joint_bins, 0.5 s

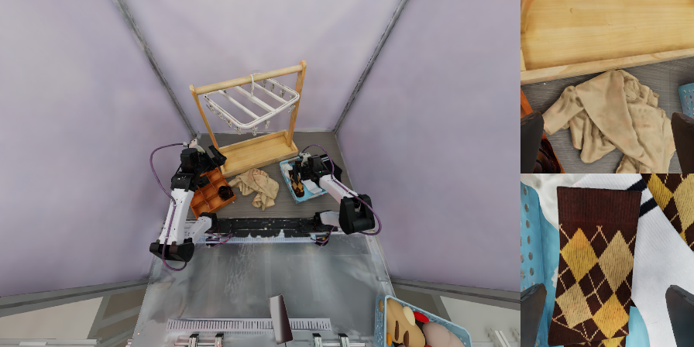R joints 11 71 37 -15 -8 -1, 294 -221 86, 61 27 -74, 29 -95 -10, 85. L joints -5 50 62 -41 5 -30, 272 245 298, 86 -18 -49, 9 -88 48, 88. Camera -188 4 950, 50 2 -86, -1 -100 -3

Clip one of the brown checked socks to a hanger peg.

128 129 127 131 128 127 248 128 128 128 128 128 128 255
